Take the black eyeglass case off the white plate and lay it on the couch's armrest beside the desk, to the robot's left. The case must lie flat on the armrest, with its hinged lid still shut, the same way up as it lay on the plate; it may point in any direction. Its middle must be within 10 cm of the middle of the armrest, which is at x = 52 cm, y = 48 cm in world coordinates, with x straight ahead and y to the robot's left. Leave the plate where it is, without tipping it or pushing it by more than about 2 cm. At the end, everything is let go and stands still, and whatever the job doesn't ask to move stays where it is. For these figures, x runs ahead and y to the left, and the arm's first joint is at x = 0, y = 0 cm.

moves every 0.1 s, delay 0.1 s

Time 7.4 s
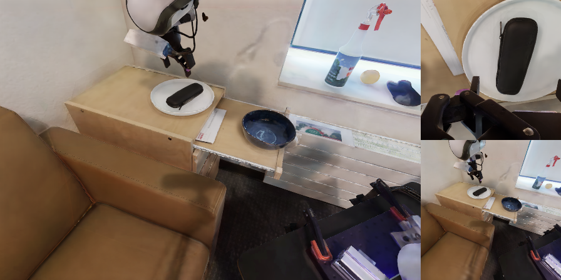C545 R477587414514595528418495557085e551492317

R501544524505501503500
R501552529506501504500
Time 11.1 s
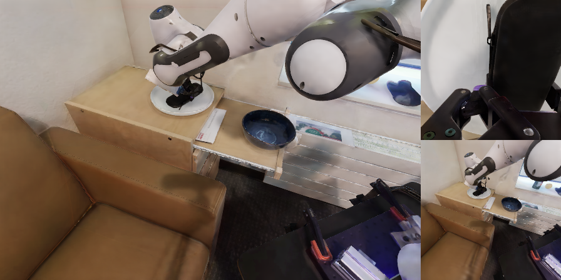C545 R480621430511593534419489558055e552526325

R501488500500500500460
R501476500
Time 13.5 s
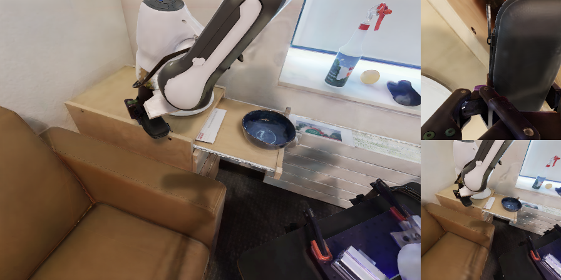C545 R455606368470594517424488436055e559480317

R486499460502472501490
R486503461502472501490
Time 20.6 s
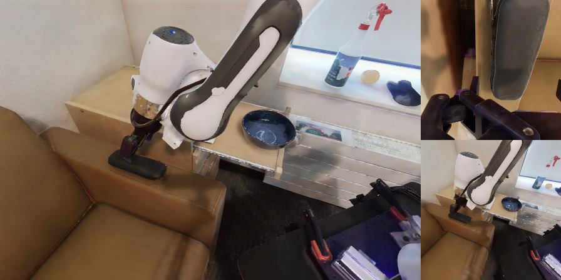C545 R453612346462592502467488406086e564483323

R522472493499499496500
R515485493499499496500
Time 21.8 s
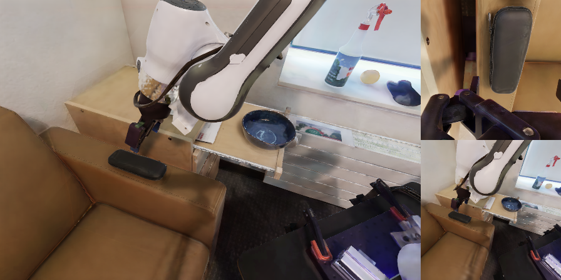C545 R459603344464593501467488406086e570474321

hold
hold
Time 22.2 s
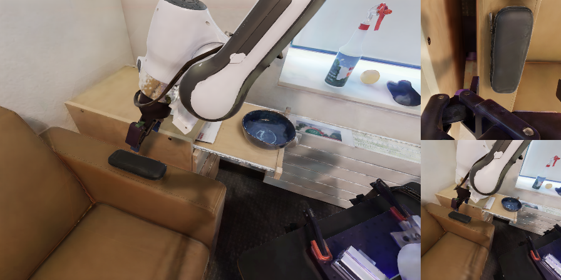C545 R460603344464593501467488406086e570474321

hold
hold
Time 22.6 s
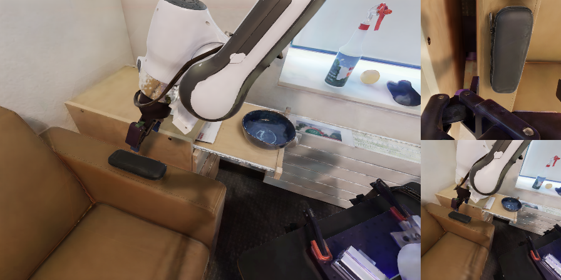C545 R460603344464593501467488406086e570474321

hold
hold
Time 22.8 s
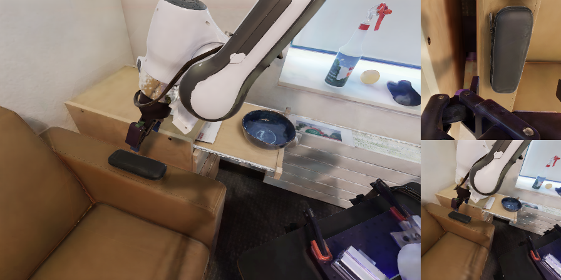C545 R460603344464593501467488406086e570474321

hold
hold
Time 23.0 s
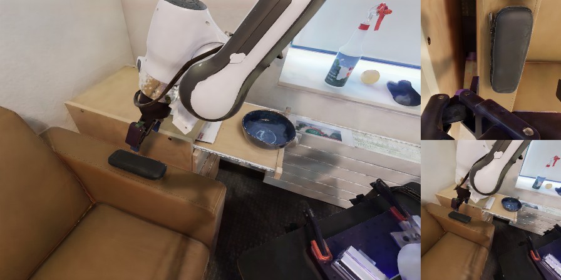C545 R460603344464593501467488406086e570474321

done
